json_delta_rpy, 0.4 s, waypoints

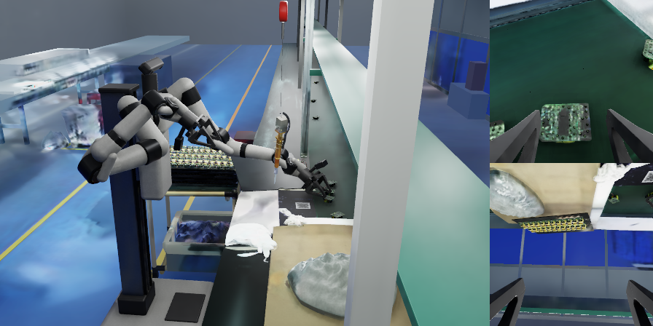R 280 -252 353, 78 -1 -62, 1 100 -1, 89. L 693 61 42, 77 -37 -52, -43 -90 0, 57. Camera 540 -1687 804, -10 93 -34, 99 11 0

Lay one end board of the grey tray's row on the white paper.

{"left": {"position": {"x": -7.0, "y": 7.6, "z": 7.2}, "rotation": {"roll": 0.3, "pitch": 0.5, "yaw": 0.7}, "grip": 0.64}}
